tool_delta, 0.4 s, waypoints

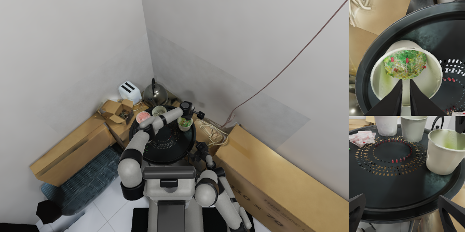R 91 1217 480, -65 34 68, 72 -1 70, 89. L 64 1185 678, -1 100 -4, -35 -4 -93, 9. Camera 1305, -2 86 51, 100 2 0

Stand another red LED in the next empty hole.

R499501499500500501501 L498499503502498501501
